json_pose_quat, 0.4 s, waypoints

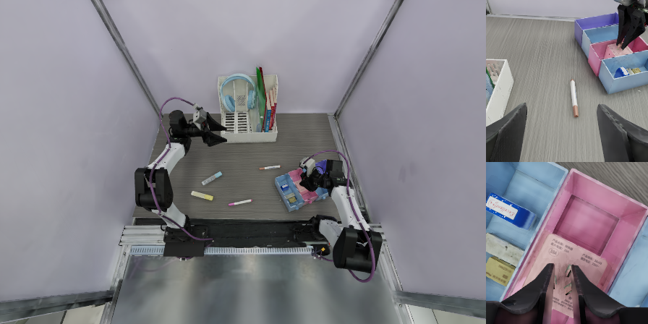R 225 -256 92, 50 54 -68, 74 -67 0, 15. L 372 112 294, 5 -100 0, -100 -5 3, 58. Camera -167 10 966, 50 2 -86, 0 -100 -3
{"right": {"position": [0.225, -0.256, 0.092], "rotation": [0.161, -0.838, -0.370, -0.367], "gripper": 0.015}, "left": {"position": [0.372, 0.112, 0.294], "rotation": [0.495, 0.518, -0.479, 0.507], "gripper": 0.058}}

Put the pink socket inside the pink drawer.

{"right": {"position": [0.224, -0.257, 0.091], "rotation": [0.157, -0.843, -0.367, -0.361], "gripper": 0.030}, "left": {"position": [0.372, 0.112, 0.293]}}
